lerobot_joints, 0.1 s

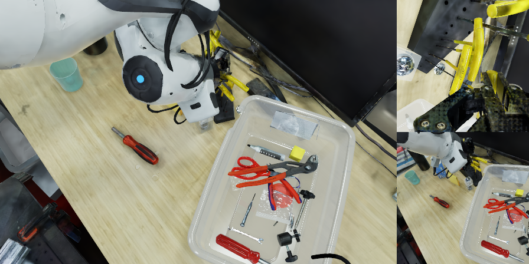R joints 1 26 7 -108 125 183 -42, 701 9 166, 69 7 -72, 71 14 69, 13. Camera 309 -282 813, 33 32 -89, 69 -72 0
{"j1.pos": 0.8, "j2.pos": 25.5, "j3.pos": 6.8, "j4.pos": -107.7, "j5.pos": 125.3, "j6.pos": 183.1, "j7.pos": -41.8, "grip.pos": 15}

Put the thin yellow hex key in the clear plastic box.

{"j1.pos": -1.8, "j2.pos": 24.8, "j3.pos": 9.8, "j4.pos": -107.5, "j5.pos": 122.7, "j6.pos": 184.4, "j7.pos": -39.8, "grip.pos": 14}
